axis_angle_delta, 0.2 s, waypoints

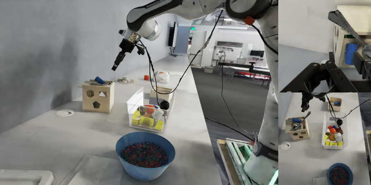R 729 -217 218, 45 10 -89, -28 96 -3, 38. Camera 355 626 359, 24 -93 -29, -96 -27 8

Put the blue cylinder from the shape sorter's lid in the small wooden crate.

position: 1.6 2.3 -0.9; rotation: 0.50 -0.56 -0.66 3.0; gripper: 3.8
